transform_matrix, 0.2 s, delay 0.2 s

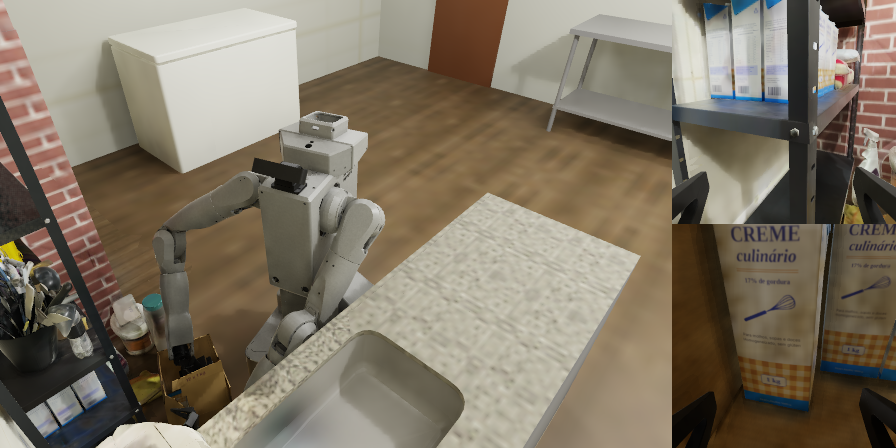R 320 -354 -272, -24 10 -97, 73 -64 -24, 89. L 638 -197 -8, 14 -97 21, -99 -15 -1, 89. Base. Camera 1122 629 1402, -72 -33 -61, -42 91 0
right matrix: 0.639 0.732 -0.236 0.320 0.766 -0.635 0.100 -0.354 -0.077 -0.245 -0.967 -0.272; gripper: 0.089
left matrix: -0.040 -0.989 0.145 0.638 0.204 -0.150 -0.967 -0.197 0.978 -0.010 0.207 -0.008; gripper: 0.089
base: 0.000 0.000 0.000

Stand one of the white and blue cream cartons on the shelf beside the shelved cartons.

right matrix: 0.638 0.724 -0.263 0.318 0.767 -0.629 0.129 -0.343 -0.072 -0.284 -0.956 -0.288
left matrix: -0.041 -0.989 0.145 0.638 0.204 -0.150 -0.967 -0.197 0.978 -0.010 0.207 -0.008
